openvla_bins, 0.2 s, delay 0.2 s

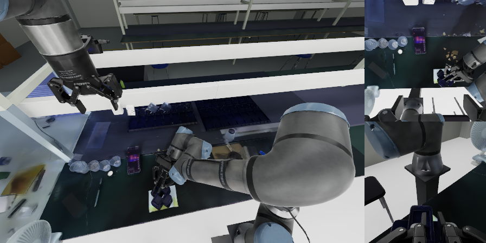R -119 326 643, -44 89 -10, -86 -38 35, 20. L -239 -33 392, 0 68 73, 99 -11 11, 88. Camera 786, 0 -67 -74

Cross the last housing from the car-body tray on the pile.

131 126 127 130 131 129 61 128 128 128 128 128 128 255
